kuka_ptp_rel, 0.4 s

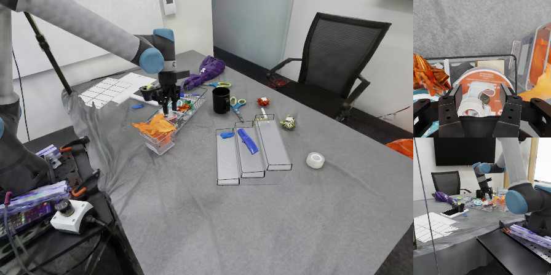R joints -187 -61 103 -120 -106 58, 554 -1 90, -22 -25 -94, -86 -40 31, 48. Camera 264 -727 611, 40 62 -67, 81 -58 -6

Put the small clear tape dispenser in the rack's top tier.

PTP_REL {A1 -0.06, A2 0.18, A3 0.22, A4 -0.42, A5 -0.01, A6 -0.07}
GRIP(48.0)
